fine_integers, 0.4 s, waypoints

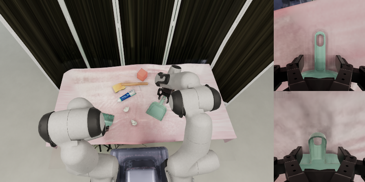R 516 -197 45, -30 18 -94, -54 -84 1, 62. L 281 293 25, 0 0 -100, 23 97 0, 56. Camera -99 28 1200, 52 0 -85, -1 -100 0
51559,-19688,4499,-28877,8423,5223,6171,28089,29300,2537,3589,31183,30,5560

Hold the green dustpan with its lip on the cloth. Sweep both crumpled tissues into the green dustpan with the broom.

52055,-19677,3836,-28875,8420,5111,6168,28073,29394,2244,3520,31222,62,5553
